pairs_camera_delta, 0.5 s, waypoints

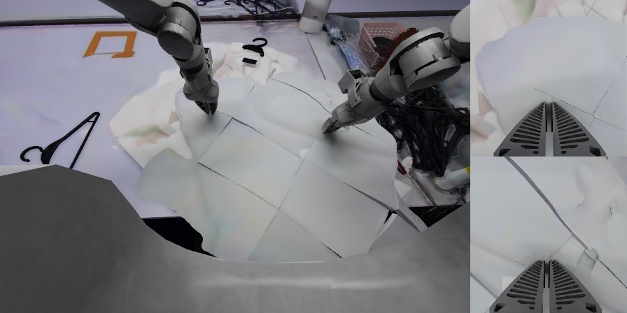R 321 -92 663, -4 25 97, 98 -19 9, 7. L -92 -169 698, 5 25 97, 99 13 -8, 9. Base. Head 0 60. Camera 653, -1 -51 -86

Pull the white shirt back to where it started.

R: position x=-15 y=-6 z=+3 rotation rx=-0.2 ry=+0.0 rz=+0.1 grip=+1 | L: position x=-16 y=-2 z=+2 rotation rx=-0.1 ry=+0.1 rz=+0.1 grip=+1 | base forward=+0 left=+0 turn_left=+0.0 | head pan=+0.0 tilt=-0.1
